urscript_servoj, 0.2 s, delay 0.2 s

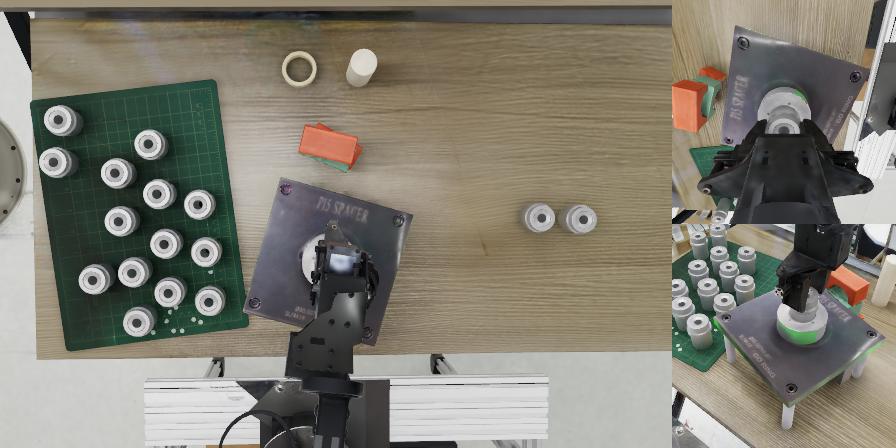R joints -8 -13 31 2 71 81, 233 -27 143, 2 -1 -100, -100 1 -2, 29. Camera 311 2 866, -5 -5 -100, -1 -100 5
servoj([-0.1399, -0.2305, 0.5361, 0.0325, 1.2465, 1.4191])
rq_move(109)

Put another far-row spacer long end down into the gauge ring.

servoj([-0.1395, -0.2016, 0.5735, 0.0339, 1.2030, 1.4178])
rq_move(255)
